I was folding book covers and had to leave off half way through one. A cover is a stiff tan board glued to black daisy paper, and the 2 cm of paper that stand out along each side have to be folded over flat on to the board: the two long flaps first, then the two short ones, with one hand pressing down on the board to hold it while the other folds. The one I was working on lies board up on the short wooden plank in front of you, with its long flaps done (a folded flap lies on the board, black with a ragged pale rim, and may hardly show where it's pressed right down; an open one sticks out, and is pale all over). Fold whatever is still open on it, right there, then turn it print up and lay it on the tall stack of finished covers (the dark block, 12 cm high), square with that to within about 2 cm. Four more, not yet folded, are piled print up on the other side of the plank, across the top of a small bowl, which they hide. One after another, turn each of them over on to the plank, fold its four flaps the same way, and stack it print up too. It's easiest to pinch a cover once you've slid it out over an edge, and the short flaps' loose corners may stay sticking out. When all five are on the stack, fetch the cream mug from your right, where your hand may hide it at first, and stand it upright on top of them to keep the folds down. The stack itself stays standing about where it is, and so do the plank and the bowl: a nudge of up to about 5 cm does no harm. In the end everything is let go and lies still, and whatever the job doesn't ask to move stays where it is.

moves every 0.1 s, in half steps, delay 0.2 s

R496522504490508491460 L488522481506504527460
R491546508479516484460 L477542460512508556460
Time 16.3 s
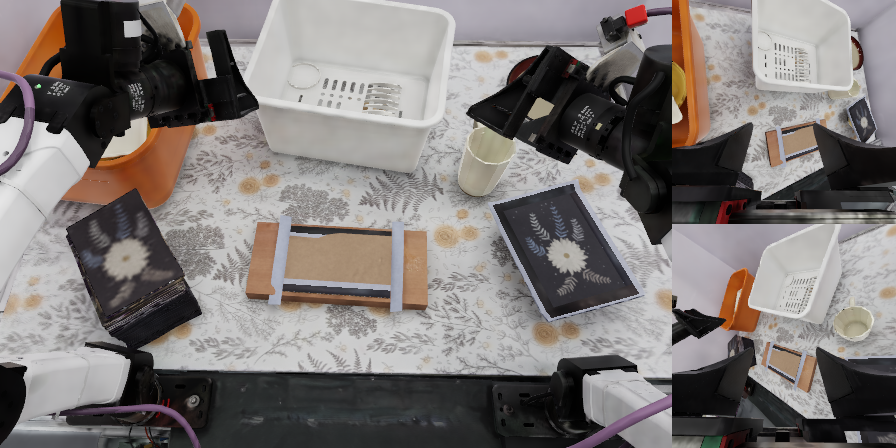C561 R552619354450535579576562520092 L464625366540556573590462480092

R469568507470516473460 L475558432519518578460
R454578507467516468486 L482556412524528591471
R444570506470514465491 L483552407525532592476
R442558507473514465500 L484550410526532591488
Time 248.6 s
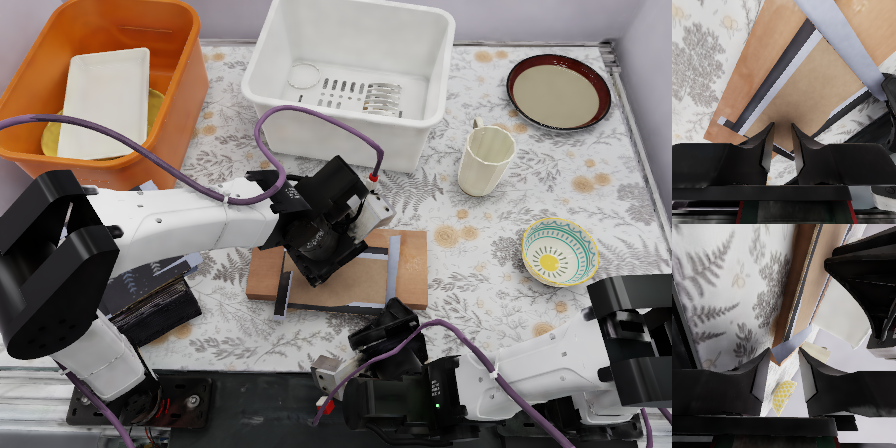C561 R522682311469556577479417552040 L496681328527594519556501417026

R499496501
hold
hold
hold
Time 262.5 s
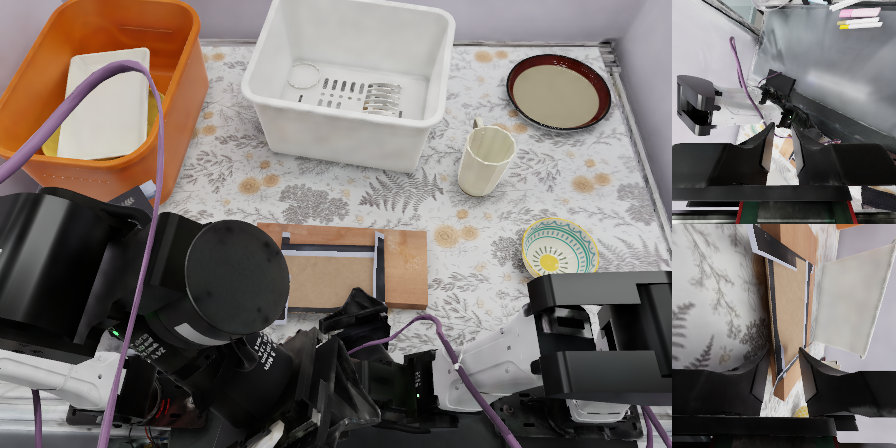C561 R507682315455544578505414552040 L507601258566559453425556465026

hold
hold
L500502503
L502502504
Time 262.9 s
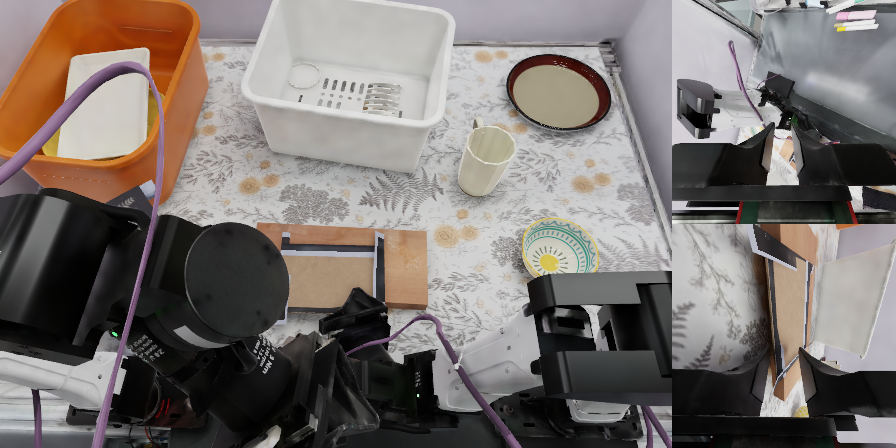C561 R507682315455544578505414552040 L507601258565559452425556465026

R500494500501500499494 L500502506
R500486500501500499494 L502502504
R494480500500500500487 L500500503
R492474500500500503487 L500502503
R492470500502500504487 L500502503
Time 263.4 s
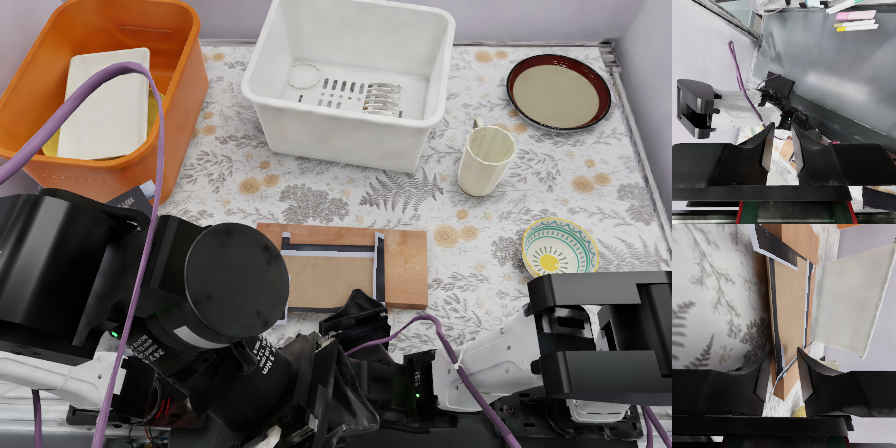C561 R507682315456545578503414552032 L507601258565559452425556465026

R494472500500500503487 L502502504
R504476501501498499488 L500502503
R513478501501498493490 L500500503
R519464503501498490492
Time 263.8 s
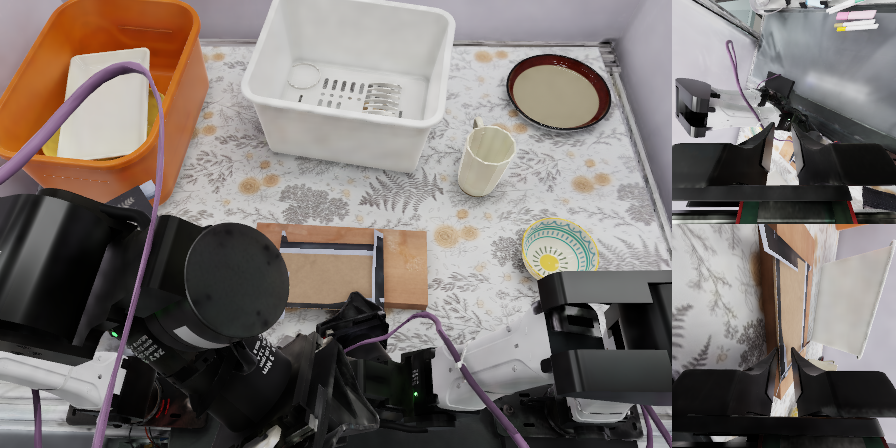C561 R506680315456545578503414552012 L507601258566559452425556465026

R524450506499498486493
R509418511500500497494
R496398513499500510495
R495426506498498509500
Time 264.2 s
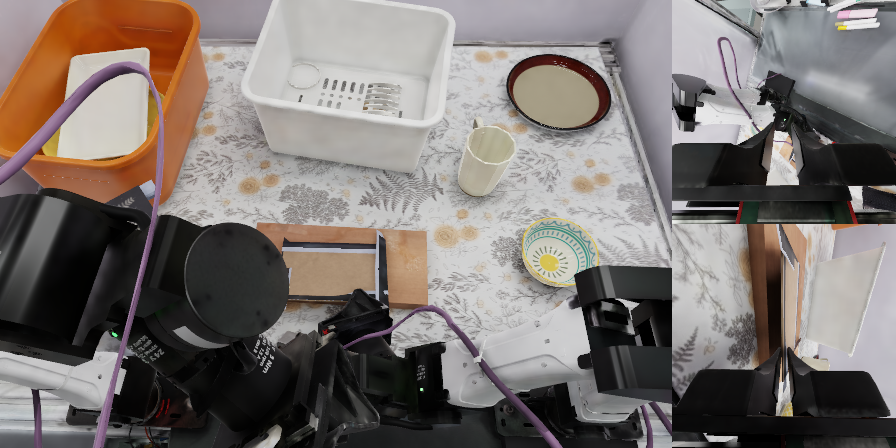C561 R508672316458545578502414551005 L507601258566559453425556465026

R496462499
R498492496497496497500
R500504494497496495500
R496502496497496497504
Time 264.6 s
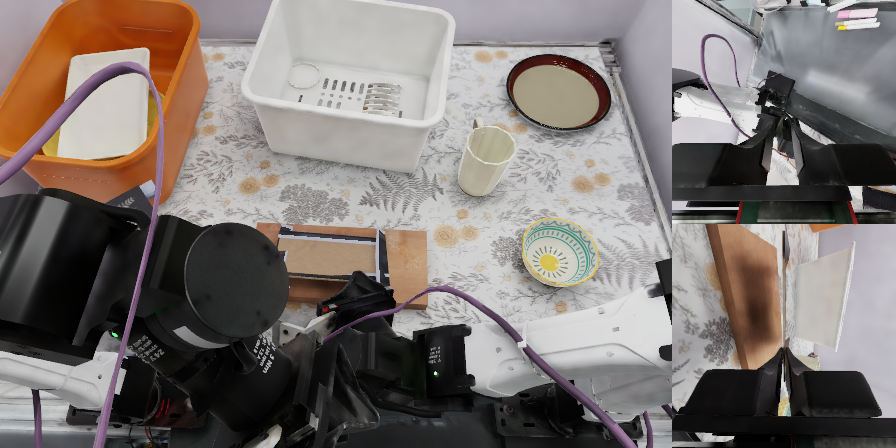C561 R507662318457543579507414550003 L507601258566559453425556465026

R493500496
R491498495
R493496496
R494496497
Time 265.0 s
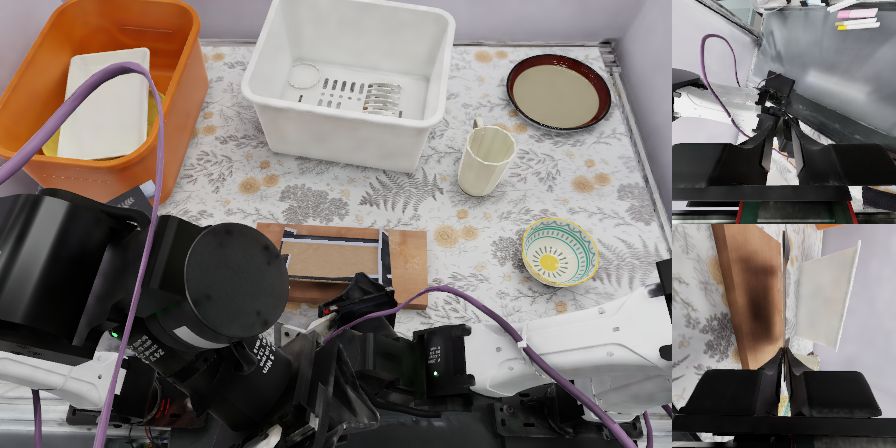C561 R507663317457544578505414551003 L507601258566559453425556465026

R496498499
hold
hold
hold
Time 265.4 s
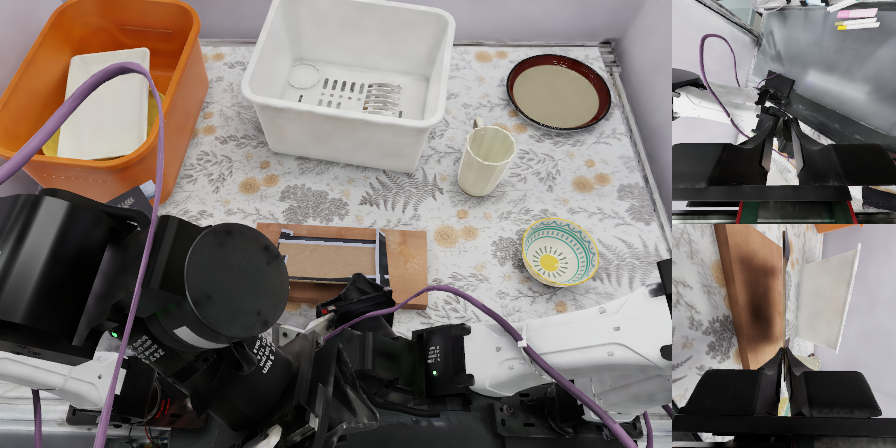C561 R507663317456545578505415552003 L507601258566559453425556465026

R476478494476500518500
R453458487452502535500
R424422489432504558500
R413398489420506571500
R413408486410506570500
R416426484404504565500
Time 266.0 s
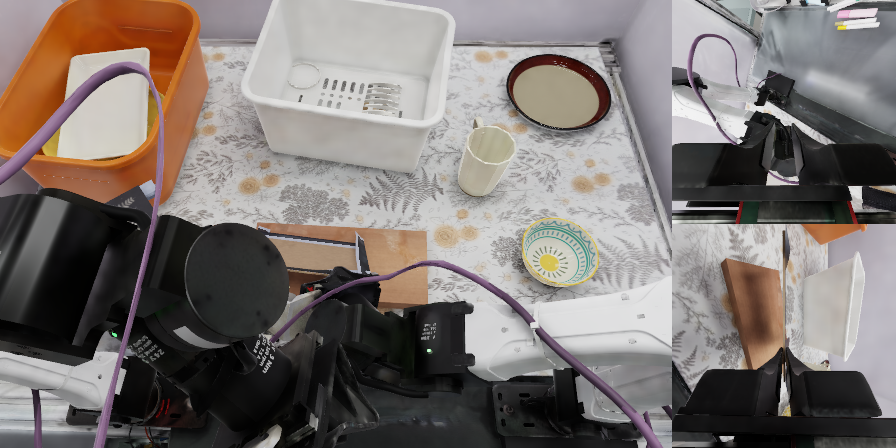C561 R496651318446550568524432569003 L507601258566559453425556465026

R418436481399504562500
R417440479396504560500
R413438481393504557500
R408430482391506556500
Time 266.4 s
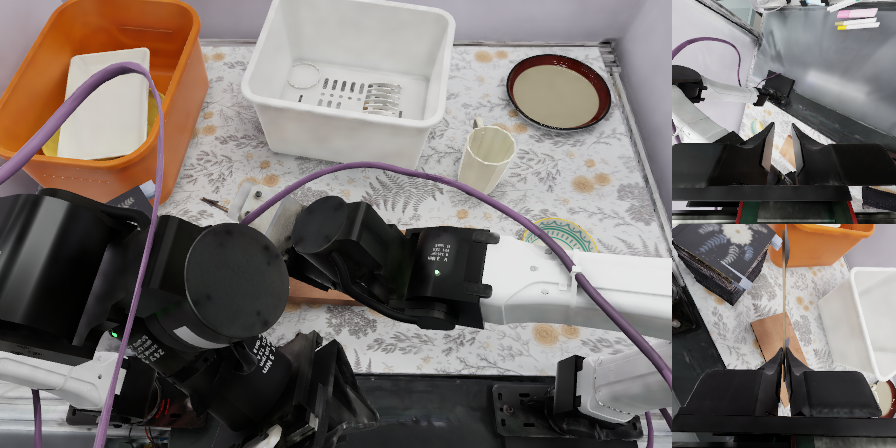C561 R483634320430551550545477586003 L507601258566559453425556465026

R403432483390506552500
R399438484386504546500
R394470486384500536500
R393496488384494528500
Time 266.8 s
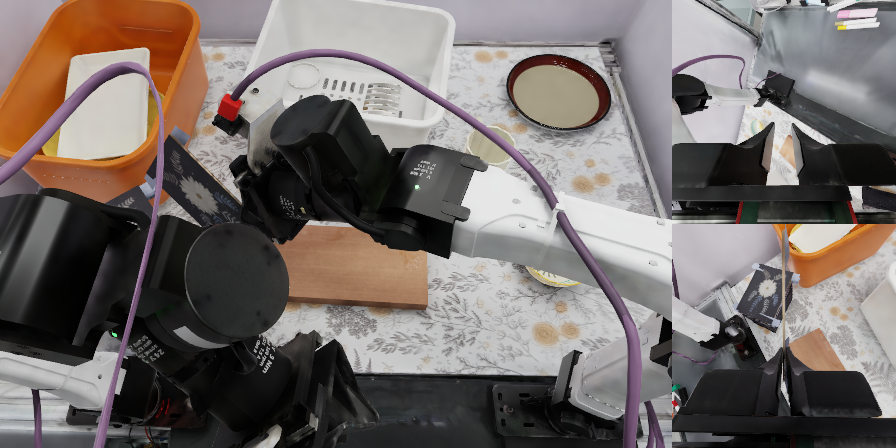C561 R469621323419549531550531581003 L507601258566559453425556465026

R393526490385492518500
R395540492387490512500
R400542501403490510500
R404540508416492510500
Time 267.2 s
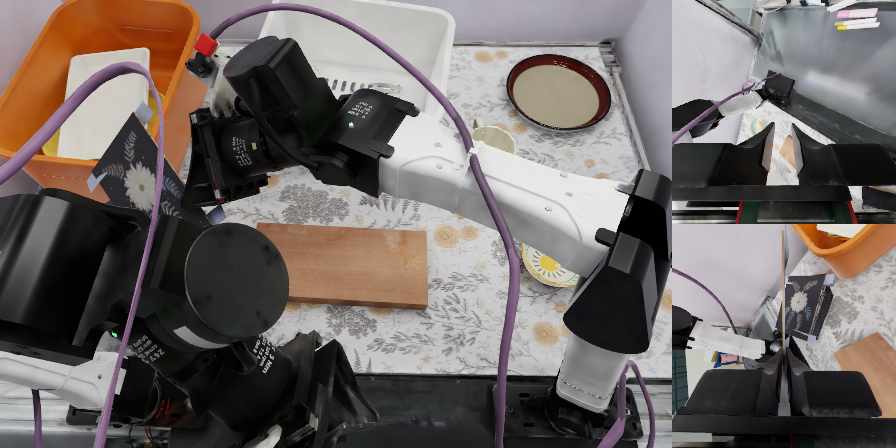C561 R452623326413549507545572553003 L507601258566559453425556465026

R428542503451494510500
R447544493481496512500
R475532486498496511500
R486518485504494514500
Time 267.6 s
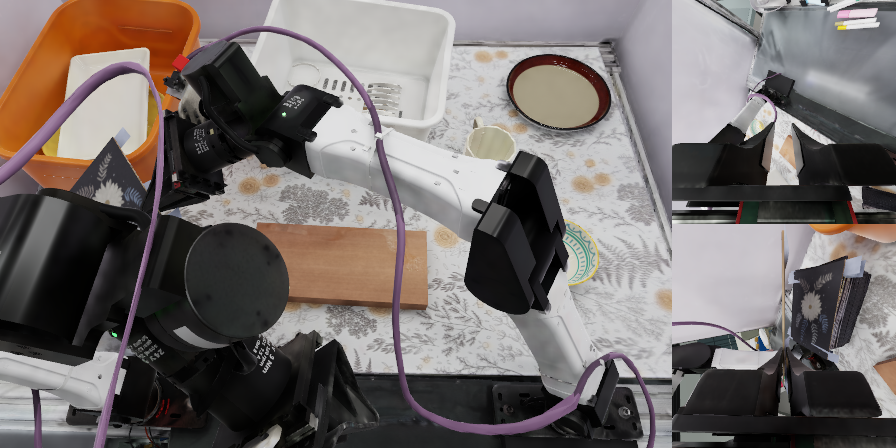C561 R440634329412548493544585528003 L507601258566559453425556465026

R495520482502494507500
R496518480500494506500
R496506480500494506500
R496500480500494506500
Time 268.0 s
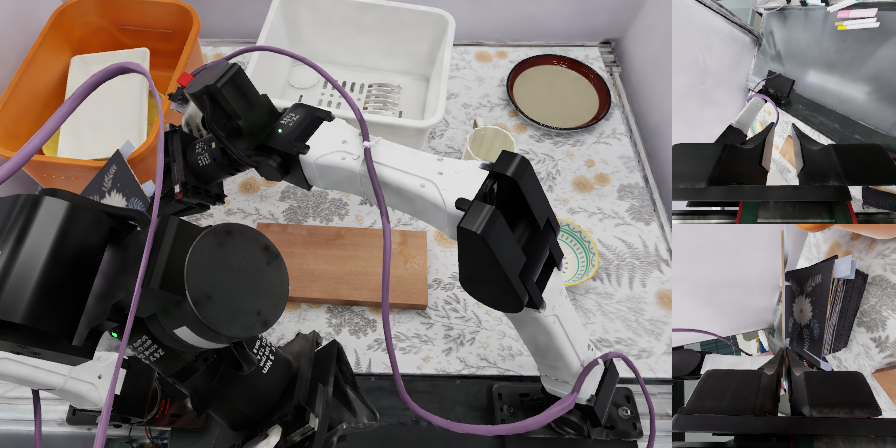C561 R439639329412547493543585528003 L507601258566559453425556465026

R498494482500494506500
R496492480500494506500
R496494480500494506500
R498494482500494506500
R498492482500494506500
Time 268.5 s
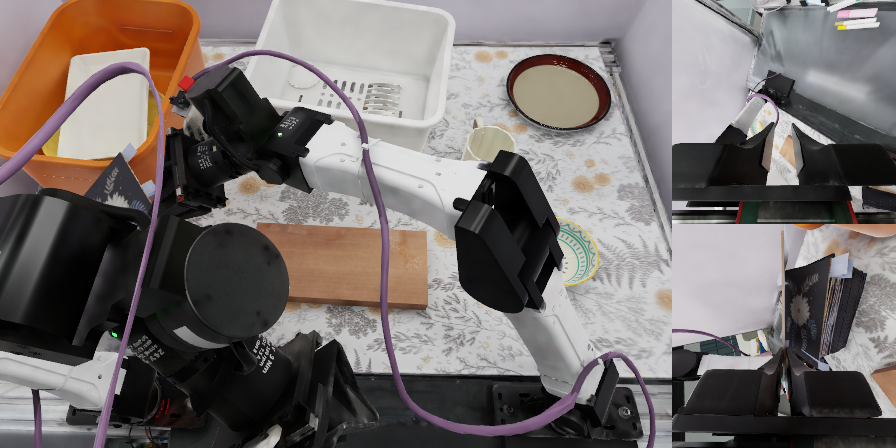C561 R439640329412547493543585529003 L507601258566559453425556465026

R499490486500496506500
R500484492
R501484496
R503480500
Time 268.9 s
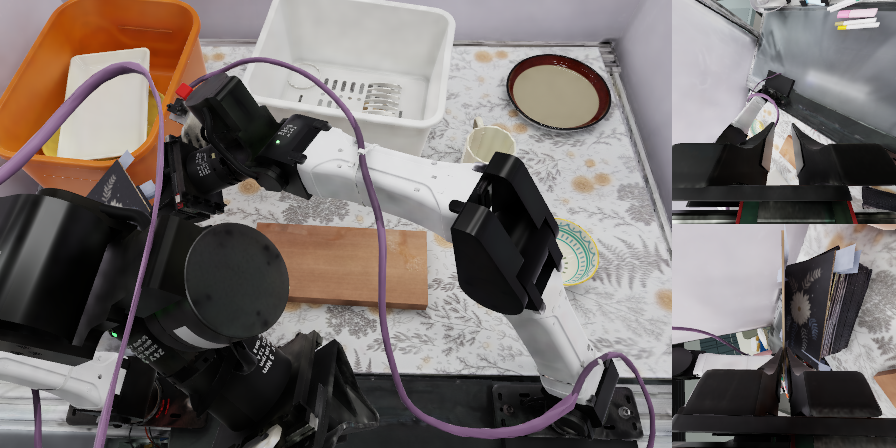C561 R438641327412546491542586529003 L507601258566559453425556465026

R503482500
R503490500
hold
R500508503
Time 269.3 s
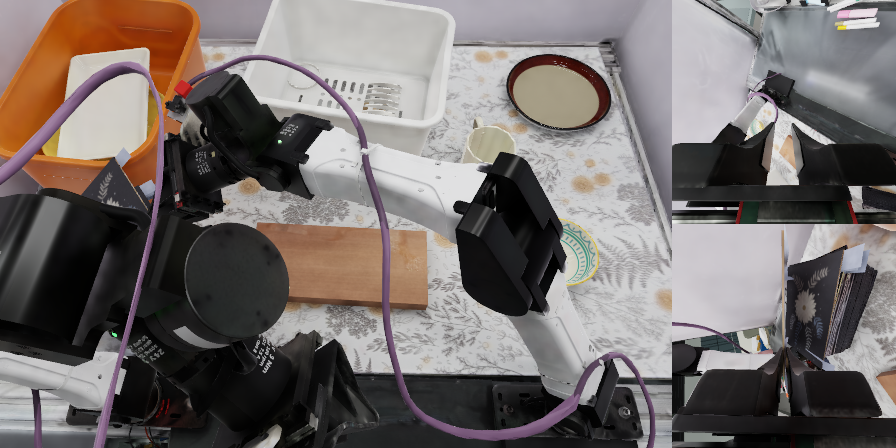C561 R439638326411544491540587530003 L507601258566559453425556465026

R500512503
R500510503
R500510503
R500510503
R500510503
R500510503
R500510503
R500524503506500487530
R499538501513502477530
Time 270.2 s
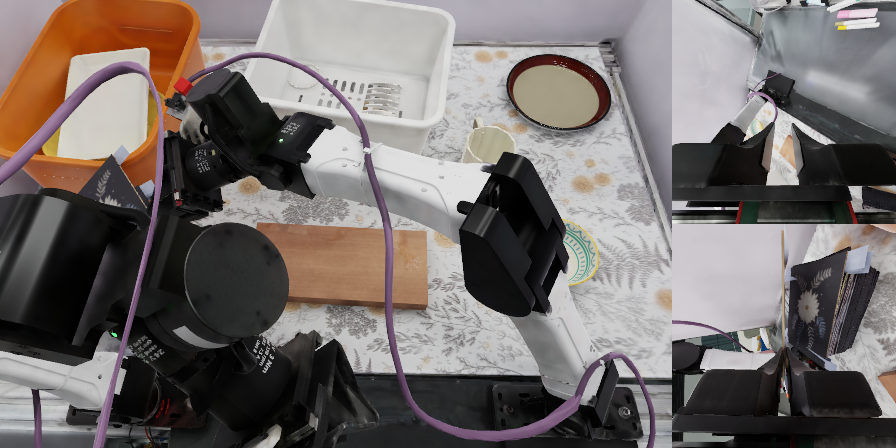C561 R439638326410544492539587530003 L507601258566559453425556465026

R497550503517502472524
R492560503522502472500
R487568496518500473500
R483570495516500476500
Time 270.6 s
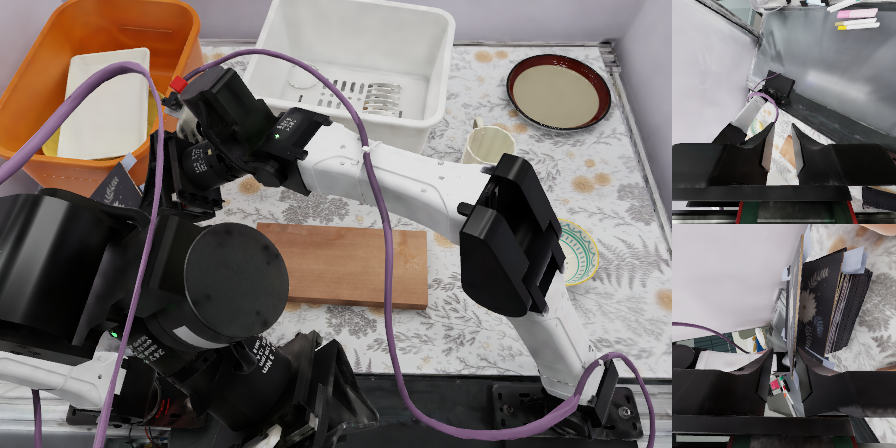C561 R438638326413549494544583535032 L507601258566559453425556465026

R496540504511498488500
R512510513510496498500
R534498528507498501500
R547498534506496500500
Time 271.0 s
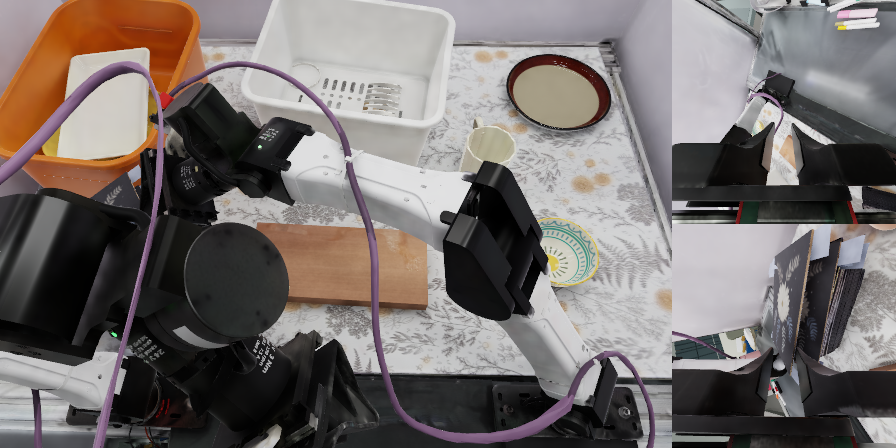C561 R437644324417555494549578539032 L507601258566559453425556465026

R566492549507498498500
R574476558510500498500
R595480558518506492500
R611488556526510483500
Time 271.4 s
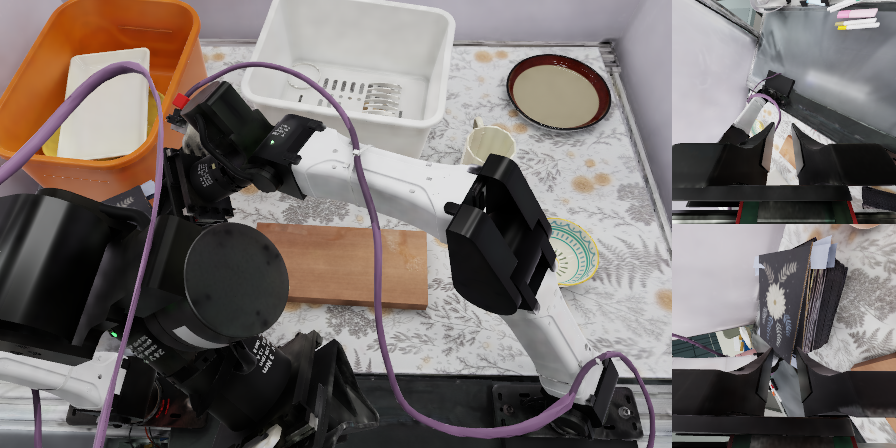C561 R444647330418557495551577538032 L507601258566559453425556465026

R640500550531514477500
R660502555537518471500
R680506559539522468500
R686502565542524468500
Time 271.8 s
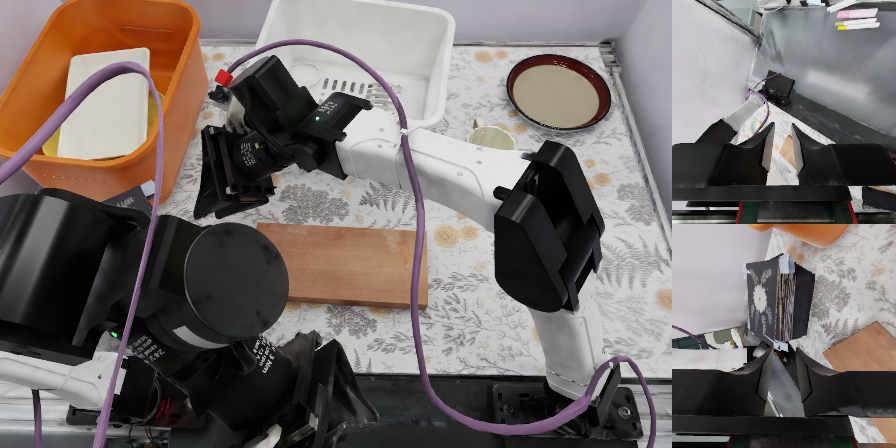C561 R461646336422562505558570543032 L507601258566559453425556465026

R688504566543524466500
R688510563543526466500
R686510565543526466500
R685510566545526468500
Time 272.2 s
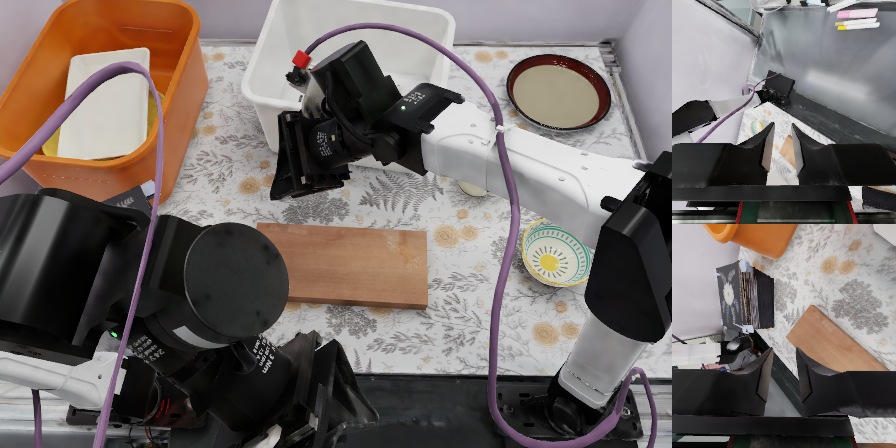C561 R488643344430567526570555547032 L507601258566559453425556465026

R685504566545526468500
R686502565545526468500
R688496566546528466500
R687492567550530465500
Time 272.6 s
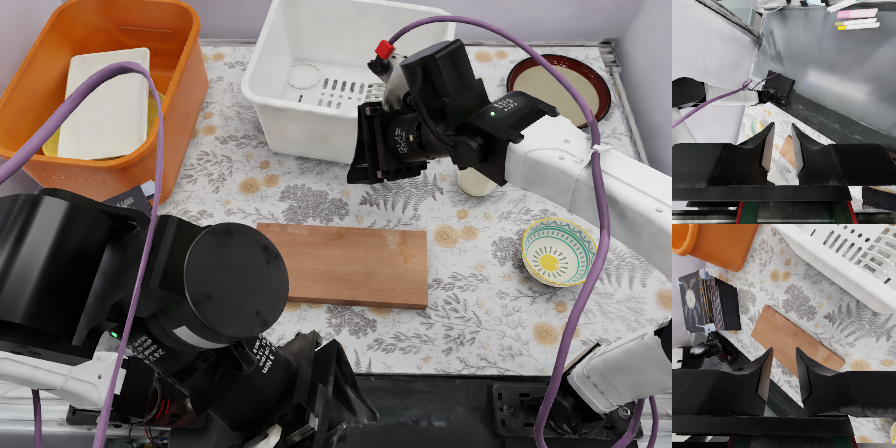C561 R516643352443568547581538544032 L507601258566559453425556465026

R681492579550534465500
R678490586550538465500
R658494593543538466500
R641498594538538470500
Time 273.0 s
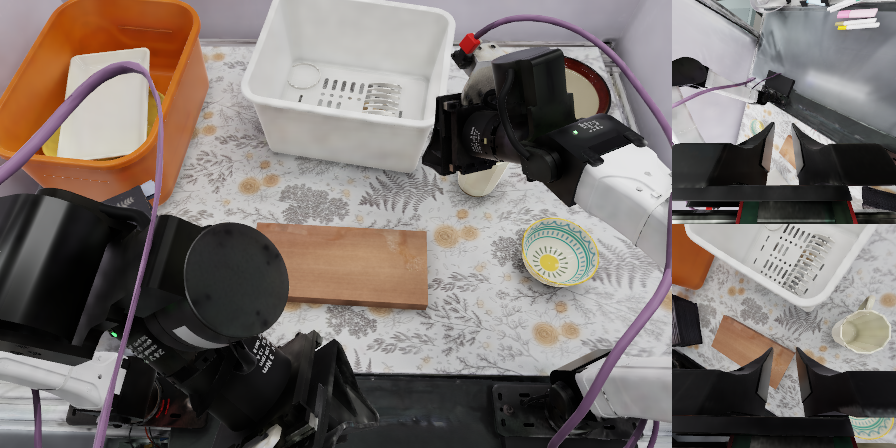C561 R543642360461561569592518536032 L507601258566559453425556465026

R610508575525530474500
R590518559515526481500
R560524538505518486500
R538524523502512489500
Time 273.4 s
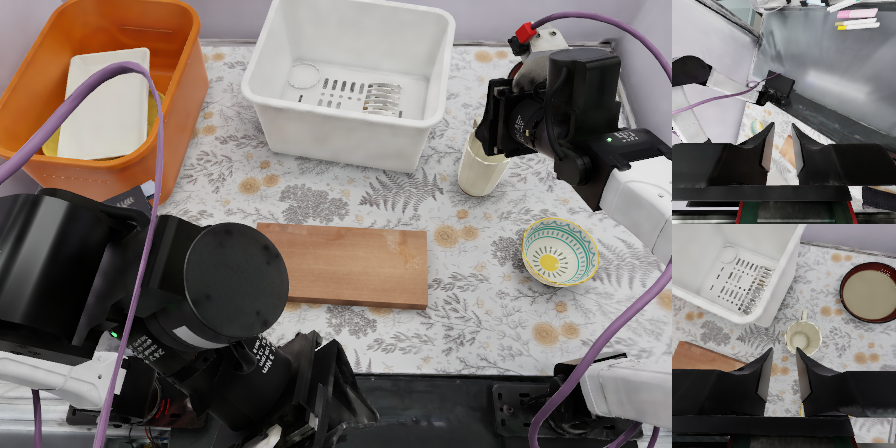C561 R560641371478552582597505523032 L507601258566559453425556465026

R524518516501508490500
R519516512500506492500
R518514510500506492500
R518514510498506493500
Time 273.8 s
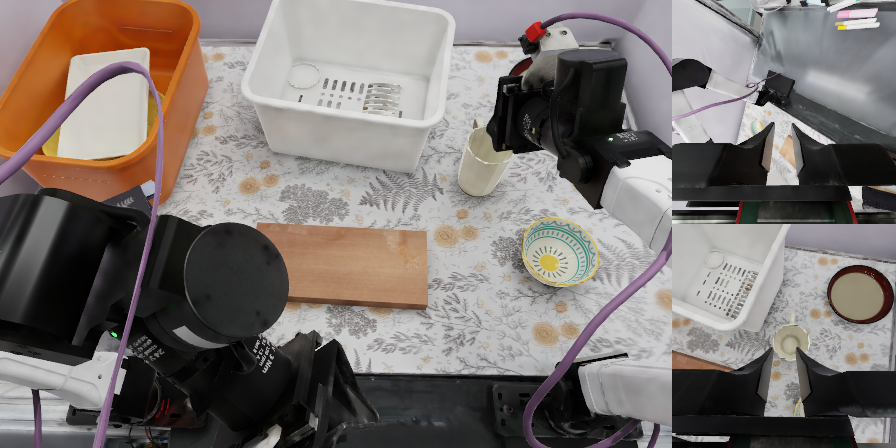C561 R563642372481552583598504520032 L507601258566559453425556465026

R516514509498506493500
R514512505497504495500
R509506502
R504500501
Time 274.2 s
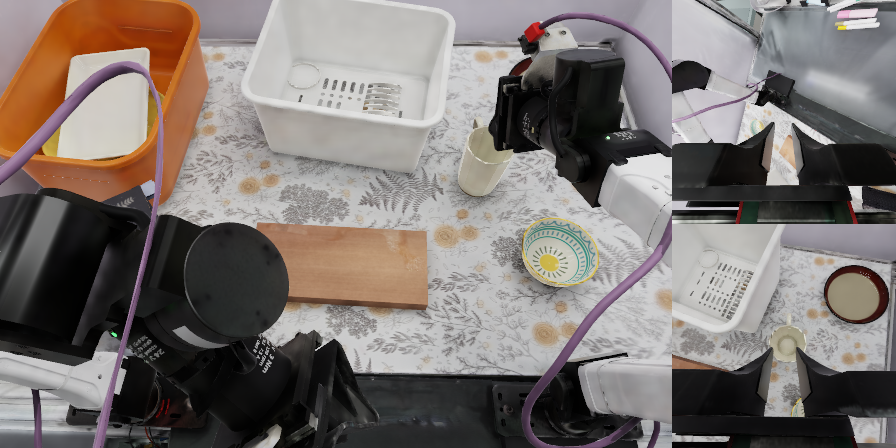C561 R564644374484553583598501518032 L507601258566559453425556465026

hold
hold
hold
R496510510504500501540
R495520520509500502540
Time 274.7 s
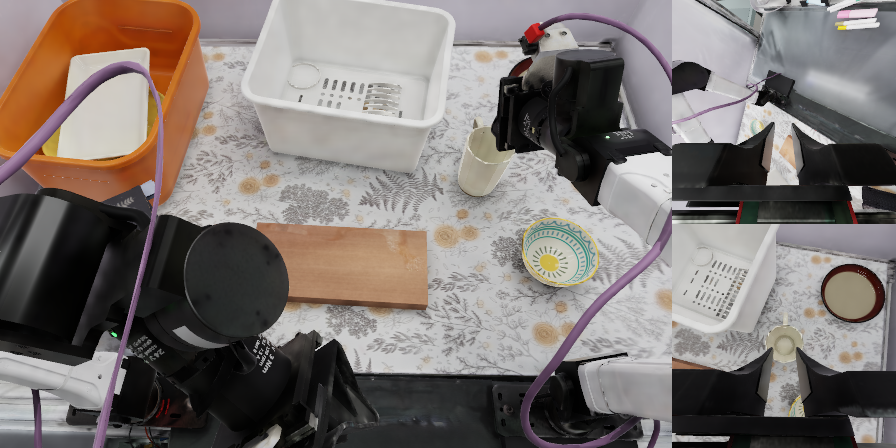C561 R565644374485553584598500518032 L507601258566559453425556465026

R496536523509500502540
R495546520506500503522
R494538522509500502517
R494528527513500504507
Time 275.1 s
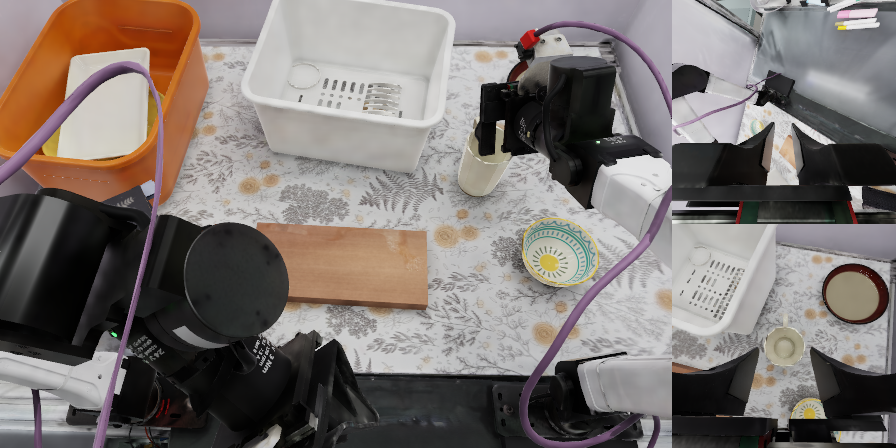C561 R565650376485553584598500518085 L507601258566559453425556465026

R493518529522500506500
R492512530529500507500
R493514526533500508500
R493512526536500508500
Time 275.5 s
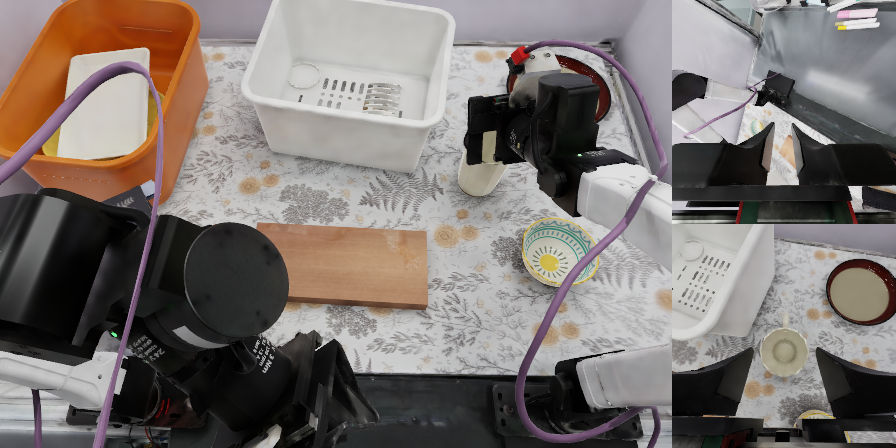C561 R565657378485549586598500518091 L507601258566559453425556465026

R493516523533500508500
R493518520532500507500
R494514516527500506500
R495512512522500506500
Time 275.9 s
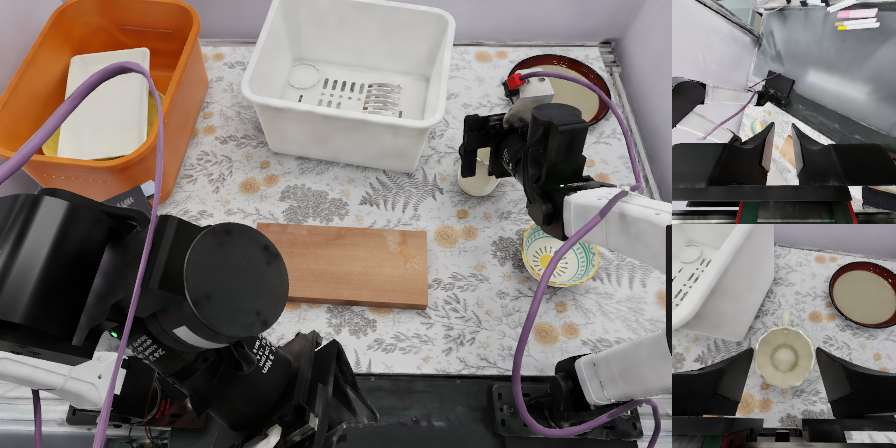C561 R564665379484540590598500518091 L507601258566559453425556465026

R495514506514500505500
R496520502507500504500
R496514499
R496506499
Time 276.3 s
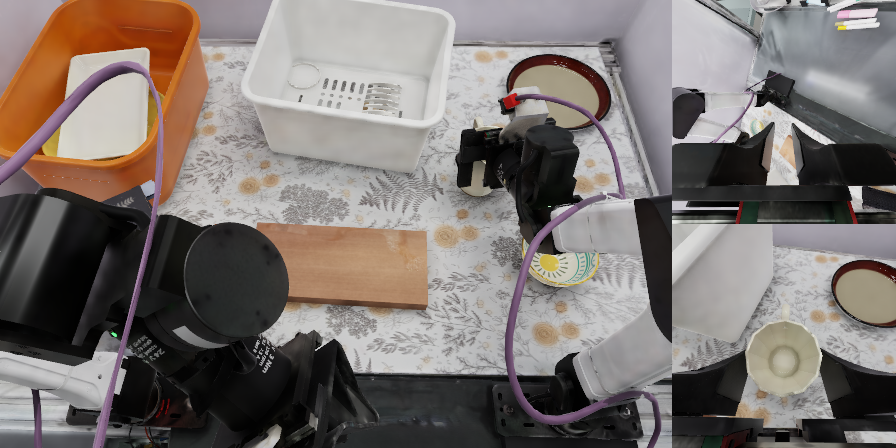C561 R564670380484536592598500518091 L507601258566559453425556465026

R496494502
R496490502
R496494499
R496496499
